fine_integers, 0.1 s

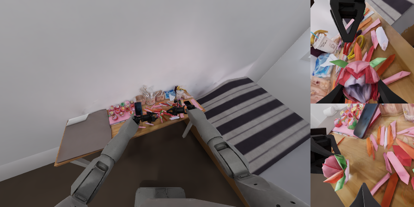R 706 -62 110, 15 93 -34, 80 -32 -52, 0. L 666 37 98, 41 -87 -28, -69 -10 -71, 36. Base. Camera 158 59 797, 69 0 -73, 0 -100 1
70560,-6241,11021,-18283,-8056,-7606,0,66616,3733,9821,13130,-19818,17681,3630,0,0,0

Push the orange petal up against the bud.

70301,-5626,10400,-17965,-8050,-7320,0,67165,4198,10478,12935,-19910,18789,3514,0,0,0
